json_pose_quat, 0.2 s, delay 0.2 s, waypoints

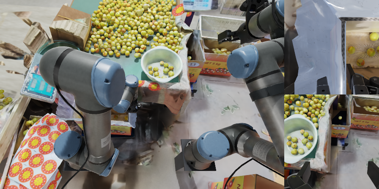R 374 -368 835, 52 1 -86, 0 -100 0, 88. L 278 67 325, -12 5 -99, 5 100 5, 30. Camera -172 15 1333, 50 -2 -87, 0 -100 2
{"right": {"position": [0.374, -0.368, 0.835], "rotation": [0.002, -0.964, -0.002, -0.267], "gripper": 0.088}, "left": {"position": [0.278, 0.067, 0.325], "rotation": [0.059, -0.025, -0.998, -0.026], "gripper": 0.030}}

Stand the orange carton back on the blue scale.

{"left": {"position": [0.277, 0.067, 0.329], "rotation": [0.062, -0.025, -0.997, -0.026], "gripper": 0.071}}
